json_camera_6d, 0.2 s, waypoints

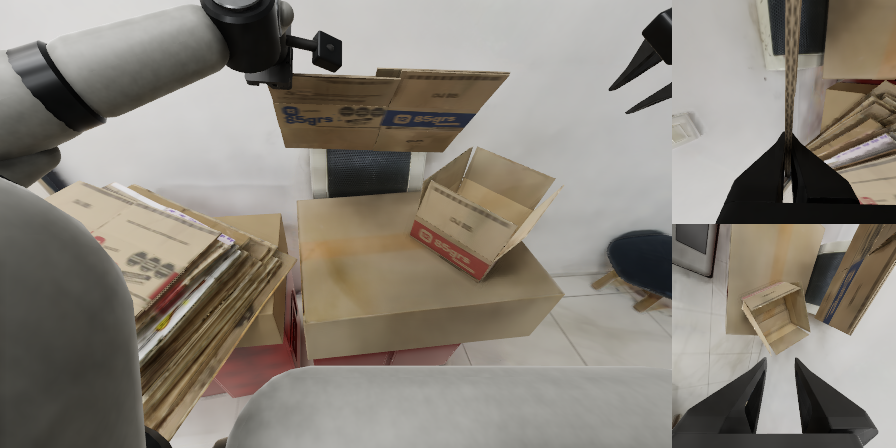R 367 -162 339, -17 32 93, -33 -91 25, 34. L -108 -253 489, -9 6 99, -1 100 -6, 4. Base. Camera 546, 1 -71 -70
{"right": {"position": [0.367, -0.162, 0.339], "rotation": [-0.926, 0.268, -0.265, -0.334, -0.909, 0.250], "gripper": 0.034}, "left": {"position": [-0.108, -0.253, 0.489], "rotation": [0.996, 0.015, 0.093, -0.010, 0.998, -0.059], "gripper": 0.004}, "base": [0.000, 0.000, 0.000]}

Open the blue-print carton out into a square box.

{"right": {"position": [0.367, -0.173, 0.331], "rotation": [-0.926, 0.271, -0.262, -0.335, -0.910, 0.243], "gripper": 0.035}, "left": {"position": [-0.108, -0.254, 0.489], "rotation": [0.995, 0.016, 0.096, -0.011, 0.998, -0.057], "gripper": 0.000}, "base": [-0.001, 0.000, 0.000]}
